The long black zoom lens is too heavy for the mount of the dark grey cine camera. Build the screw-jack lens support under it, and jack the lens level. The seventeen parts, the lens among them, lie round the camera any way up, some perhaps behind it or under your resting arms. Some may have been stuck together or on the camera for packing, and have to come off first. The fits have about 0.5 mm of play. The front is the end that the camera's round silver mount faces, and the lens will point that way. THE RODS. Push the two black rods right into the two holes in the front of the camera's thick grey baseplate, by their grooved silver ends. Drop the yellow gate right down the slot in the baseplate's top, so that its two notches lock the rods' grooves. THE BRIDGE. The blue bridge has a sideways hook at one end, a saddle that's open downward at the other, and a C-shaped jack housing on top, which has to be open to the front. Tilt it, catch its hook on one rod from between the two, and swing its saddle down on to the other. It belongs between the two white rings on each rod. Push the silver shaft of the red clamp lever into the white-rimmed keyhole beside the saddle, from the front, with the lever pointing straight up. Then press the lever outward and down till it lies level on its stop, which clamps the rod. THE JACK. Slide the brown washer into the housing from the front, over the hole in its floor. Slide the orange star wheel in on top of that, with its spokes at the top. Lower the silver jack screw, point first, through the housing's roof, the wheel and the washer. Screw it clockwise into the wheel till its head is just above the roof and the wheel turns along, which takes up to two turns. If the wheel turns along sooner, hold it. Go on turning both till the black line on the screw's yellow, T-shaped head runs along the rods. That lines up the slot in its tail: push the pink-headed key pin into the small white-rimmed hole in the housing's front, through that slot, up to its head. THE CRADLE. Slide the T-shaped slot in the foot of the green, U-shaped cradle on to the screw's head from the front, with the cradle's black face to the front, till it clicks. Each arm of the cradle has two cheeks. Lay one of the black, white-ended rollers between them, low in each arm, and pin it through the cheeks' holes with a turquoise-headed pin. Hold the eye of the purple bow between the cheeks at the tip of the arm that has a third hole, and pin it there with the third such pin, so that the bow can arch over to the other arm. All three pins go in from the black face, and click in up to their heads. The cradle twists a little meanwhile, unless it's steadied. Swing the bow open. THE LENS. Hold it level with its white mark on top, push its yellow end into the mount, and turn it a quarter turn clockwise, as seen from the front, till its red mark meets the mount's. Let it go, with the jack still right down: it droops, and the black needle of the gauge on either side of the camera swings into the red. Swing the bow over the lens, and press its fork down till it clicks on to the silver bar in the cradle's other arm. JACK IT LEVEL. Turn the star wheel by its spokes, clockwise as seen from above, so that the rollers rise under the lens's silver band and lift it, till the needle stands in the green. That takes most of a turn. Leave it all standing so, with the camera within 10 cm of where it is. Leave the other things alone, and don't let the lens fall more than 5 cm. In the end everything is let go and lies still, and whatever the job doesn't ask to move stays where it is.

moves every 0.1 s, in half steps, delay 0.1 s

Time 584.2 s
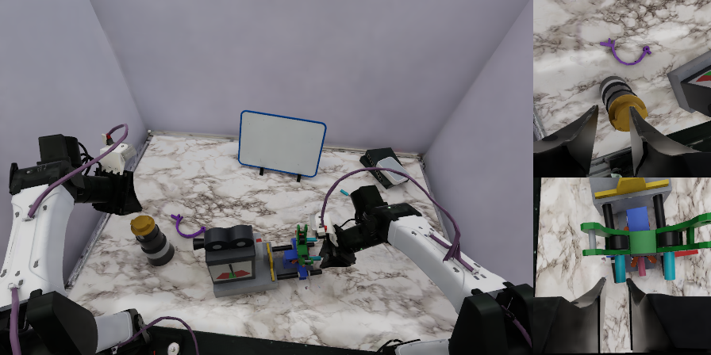C551 R543673323427569498501503600022 L422649350531578554594480474034

R547490550501508498500 L488498538482462498500
R538504558499510497500 L487498534484464499500
R539508575499516496500 L491498537482464498500
R546510594500520494505 L494500540480466498500
